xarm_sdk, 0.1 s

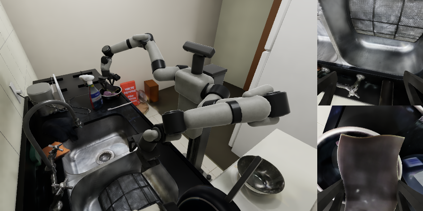R 355 -535 312, -1 0 -100, 86 51 0, 68. L 481 175 345, 34 -22 -91, 1 97 -24, 89. Base. Camera 617 522 843, -46 -69 -56, -83 56 0
right.set_servo_cartesian([354.9, -535.3, 312.5, -179.8, -0.3, 120.8])
right.set_gripper_position(642)
left.set_servo_cartesian([480.7, 175.1, 345.1, -165.5, 19.5, -175.4])
left.set_gripper_position(843)
base.move(0.0, 0.0, 0.0)

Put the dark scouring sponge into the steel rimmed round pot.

right.set_servo_cartesian([355.5, -561.1, 315.2, -180.7, 0.1, 121.1])
right.set_gripper_position(594)
left.set_servo_cartesian([480.7, 175.0, 345.2, -165.6, 19.5, -175.4])
left.set_gripper_position(850)
